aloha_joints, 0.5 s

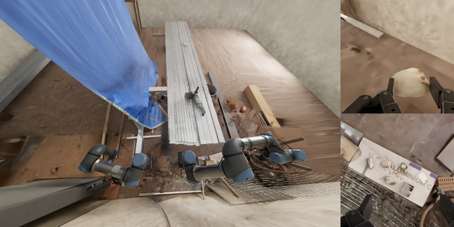R joints -173 -119 -72 -82 102 -124, -1 -914 565, 21 6 -98, 62 -78 8, 87. L joints -198 -3 89 54 60 18, -190 515 86, -68 -47 -55, -60 80 6, 49. Camera -118 -8 1564, 51 -6 -86, -5 -100 4
[-3.456, -0.052, 1.552, 0.949, 1.039, 0.315, 0.56, -3.028, -2.071, -1.257, -1.430, 1.783, -2.161, 0.99]

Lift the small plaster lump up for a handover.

[-3.469, -0.073, 1.563, 0.964, 1.049, 0.305, 0.12, -3.021, -2.044, -1.263, -1.443, 1.762, -2.188, 1.00]
